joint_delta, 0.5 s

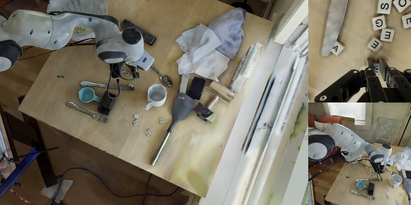R joints 6 56 -15 -79 17 132 -2, 717 -57 14, -1 2 -100, 18 98 2, 17. Camera 572 -611 1395, 12 26 -96, 92 -39 1

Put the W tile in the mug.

R511399452502498390682484
